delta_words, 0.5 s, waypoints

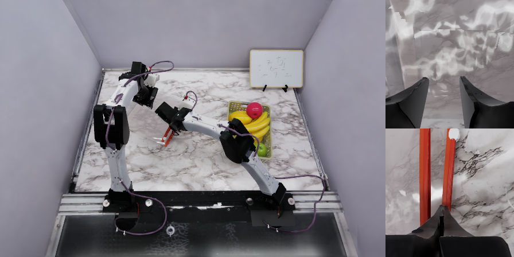R -60 914 548, 10 72 69, 91 22 -36, 0. L -222 876 627, 14 92 36, 93 1 -37, 43. Camera 951, 1 87 49, 100 -1 0

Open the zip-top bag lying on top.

R right 4 down 25 away 2 tipaway 2 cw 2 tipright 1 L down 62 cw 1 close 1
